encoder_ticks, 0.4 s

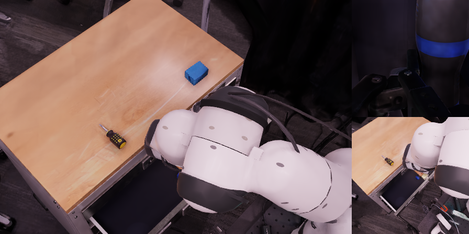R joints -133 -45 148 -136 89 158 23, 425 2 -189, 5 1 -100, 100 3 5, 37. Camera 23 464 1088, 38 -36 -85, -68 -73 0
530,1534,3730,502,3059,3847,2310,37

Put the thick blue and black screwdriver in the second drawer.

530,1533,3730,502,3059,3847,2310,50
